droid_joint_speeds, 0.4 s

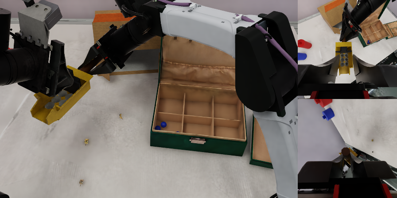R joints 41 124 109 -36 -31 76, 326 142 174, 7 75 -66, -36 -60 -71, 18. L joints -26 47 50 -33 7 2, 240 174 235, 74 -47 -49, -52 -85 4, 43. Camera -246 -5 699, 67 0 -74, 1 -100 1

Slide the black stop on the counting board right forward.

[0.00, 0.00, 0.00, 0.00, 0.00, 0.00, 0.94, 0.01, -0.09, 0.08, -0.03, -0.07, -0.03, 0.47]
